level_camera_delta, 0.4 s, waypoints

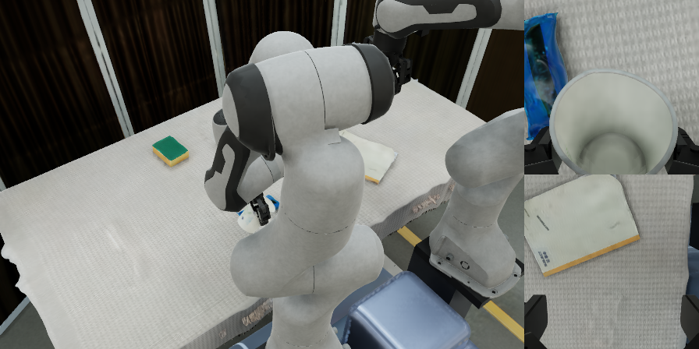R 295 767 1094, 0 100 -1, 57 -1 -82, 85. L -9 980 864, 17 98 9, 43 1 -90, 58. Camera 1081, 0 70 71, 100 0 0

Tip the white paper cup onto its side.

L443508485486500526499
